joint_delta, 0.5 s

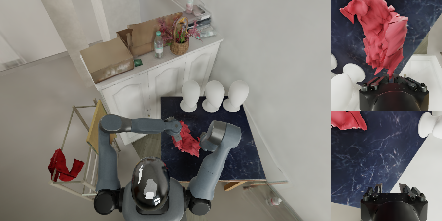R joints -92 -76 16 126 118 -27 27, 375 -499 209, 24 -65 -72, 58 -50 64, 44. L joints 128 86 -99 -93 -1 27 65, 517 -116 221, 49 -3 -87, -36 90 -24, 10. Camera -109 -36 1384, 55 -3 -83, -2 -100 2

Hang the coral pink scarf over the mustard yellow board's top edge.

R500500500500500500500501 L383453494476484386619490
